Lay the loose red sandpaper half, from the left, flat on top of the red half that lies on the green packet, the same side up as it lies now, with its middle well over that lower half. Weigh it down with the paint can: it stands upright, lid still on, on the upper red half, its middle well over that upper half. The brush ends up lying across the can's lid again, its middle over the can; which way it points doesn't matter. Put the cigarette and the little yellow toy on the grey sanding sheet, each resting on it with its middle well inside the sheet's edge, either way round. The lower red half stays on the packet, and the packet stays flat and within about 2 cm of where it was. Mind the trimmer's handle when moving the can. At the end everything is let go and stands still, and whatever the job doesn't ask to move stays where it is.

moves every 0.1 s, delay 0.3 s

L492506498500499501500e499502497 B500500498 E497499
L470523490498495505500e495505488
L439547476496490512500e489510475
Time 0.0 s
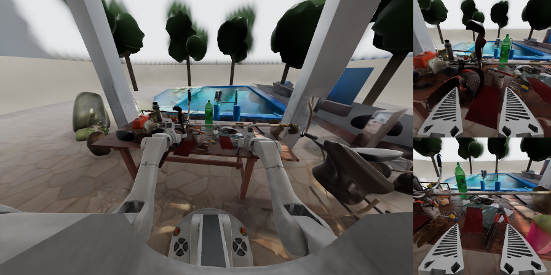C531 R564620441499545589600501500119e554595285 L447610443499540592600500501119e438595284 E500530

L410566459494486518500e483513462
L390576440493484523500e478513450
L380576422492485529500e475511440
L427547446494492519500e484506460
L428540437493493521500e482502456
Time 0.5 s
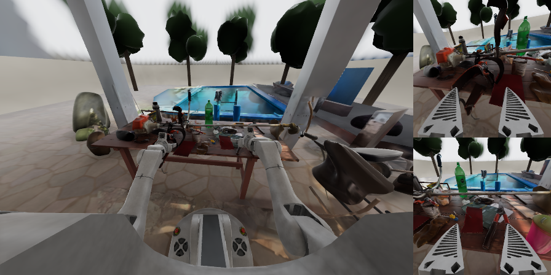C531 R564620441499545589600501500119e554595285 L415632429473542587596523518119e434598272 E500530

L407532415493493532500e475497441
L399533391490496539500e469490425
L422519393490503540500e468481423
L446508400490510538500e469472427
L470503410490515534500e470465433
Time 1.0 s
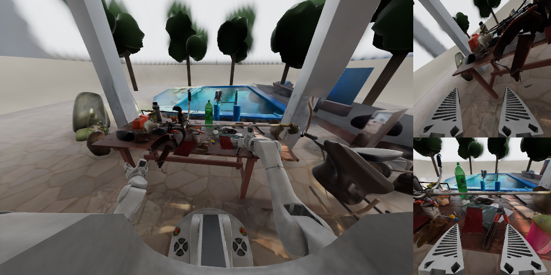C531 R564620441499545589600501500119e554595285 L369651390443529577568569525119e422598245 E500530

L492503420489519530500e472460442
L509505429489521525500e474457452
L519508436489522519500e477457461
L525510443490521514500e481461470
L525511451491518509500e485467478
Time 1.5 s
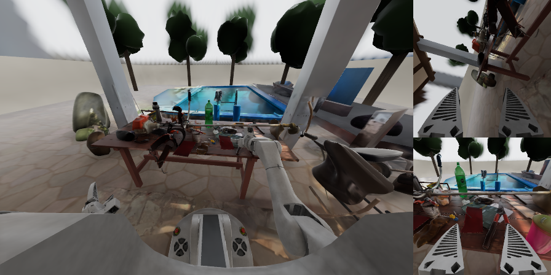C531 R564620441499545589600501500119e554595285 L356651349453509588521598502119e409583215 E500530

L520510462492514506500e489474485
L513507477495509503500e493484492
L506503490498504501500e497494498
L501500497
hold
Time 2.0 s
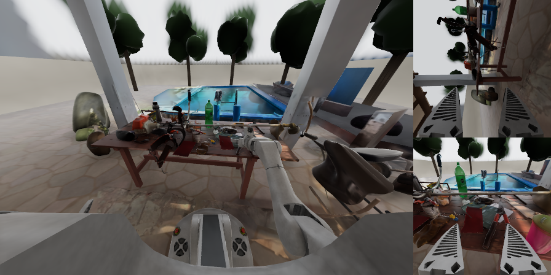C531 R564620441499545589600501500119e554595285 L366654328477516596505599485119e402569204 E500530

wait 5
R493497503501498500500e501499501
R472486510503493501500e502497506
R441472518505486501500e505494513
R414458522507480501500e508490520
R397450520508475501500e510486525
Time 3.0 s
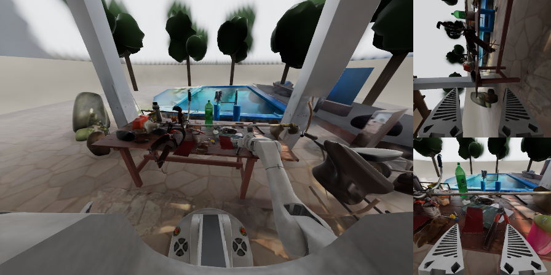C531 R560618442496544590600501504119e555594286 L366654328478516596504599485119e402568204 E500530

R387449511509471500500e513483529
R384453498508468499500e516480531
R391464485506467497500e519476533
R407475475504468495500e522472534
R429488469502470494500e525469533
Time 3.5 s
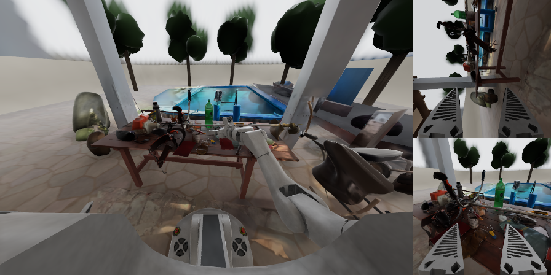C531 R505598446453533582587500550119e560588297 L366654328478516596504599485119e402568204 E500530

R456499470499473493500e527466532
R484507474498477492500e529463529
R509508482497482492500e531461526
R531506491496487493500e532461522
R549499500496491493500e531460518
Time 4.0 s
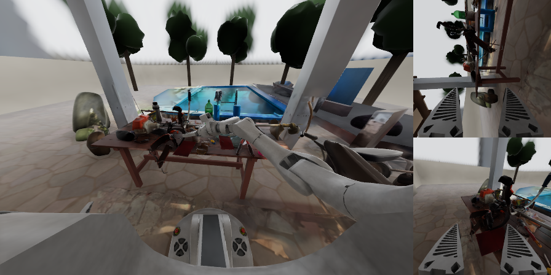C531 R469598427421541546548495587119e571574311 L366654328478516596504599485119e402568204 E500530

R560493507497494494500e530461514
R564486511497497496500e528463510
R565480514498499498500e526467506
R561476514500501498500e523471503
R552477513e520477501
